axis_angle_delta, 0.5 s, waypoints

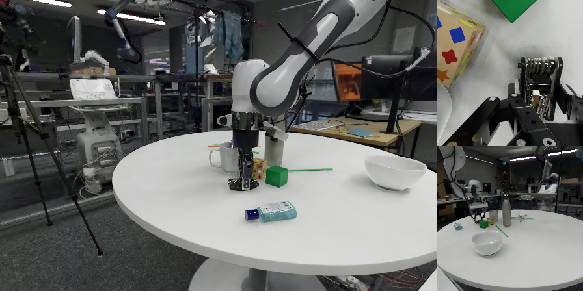R 577 212 18, 0 0 -100, -87 50 0, 43. Camera 80 622 305, 81 -52 -26, -54 -84 1

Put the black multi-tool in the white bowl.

position: -0.3 -0.4 4.5; rotation: 0.72 -0.32 0.62 0.4; gripper: 0.3
